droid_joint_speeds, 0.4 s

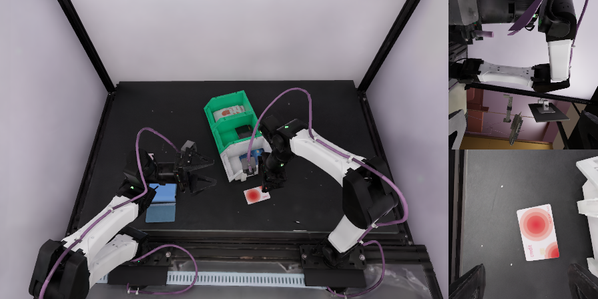R joints 33 96 72 -65 -21 -63, 217 -90 120, -19 30 -94, 98 13 -15, 62. L joints -21 54 23 36 68 -106, 164 70 288, 0 -100 4, 19 4 98, 86. Camera -170 11 970, 51 3 -86, 2 -100 -2

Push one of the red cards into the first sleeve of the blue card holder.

[0.17, 0.03, -0.10, 0.14, 0.31, -0.03, 0.29, 0.01, 0.00, 0.00, -0.02, 0.01, -0.01, 0.00]
